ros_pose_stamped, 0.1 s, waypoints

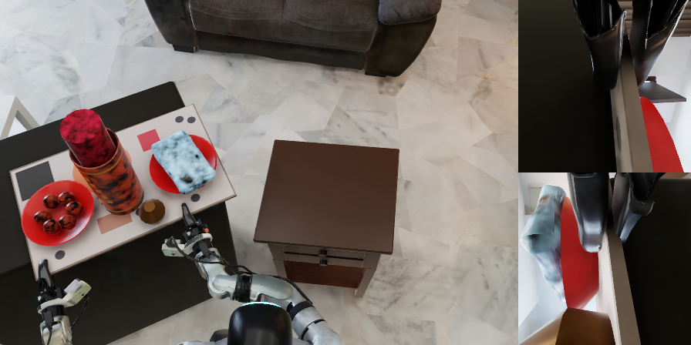R 364 208 1001, 88 48 0, -1 2 -100, 8. L 205 526 1001, 92 40 4, -4 -1 100, 8. Camera -102 -10 2057, 48 3 -88, 3 -100 -1
right_pose: {position: {x: 0.3635, y: 0.2078, z: 1.0011}, orientation: {x: -0.605, y: 0.365, z: -0.354, w: 0.613}}
right_gripper: {position: 0.0075}
left_pose: {position: {x: 0.2052, y: 0.5258, z: 1.0006}, orientation: {x: 0.379, y: 0.580, z: 0.602, w: 0.397}}
left_gripper: {position: 0.0082}

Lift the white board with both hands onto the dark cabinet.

right_pose: {position: {x: 0.3530, y: 0.2193, z: 0.9982}, orientation: {x: -0.615, y: 0.350, z: -0.350, w: 0.613}}
right_gripper: {position: 0.0000}
left_pose: {position: {x: 0.1959, y: 0.5364, z: 0.9979}, orientation: {x: 0.372, y: 0.595, z: 0.600, w: 0.384}}
left_gripper: {position: 0.0000}
